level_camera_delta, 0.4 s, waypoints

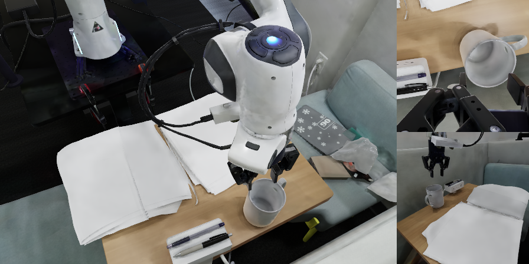R 139 526 271, 13 99 -4, 96 -12 24, 55. Camera 717, 0 79 61, 100 0 0

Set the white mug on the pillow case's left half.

R570519504490508511501
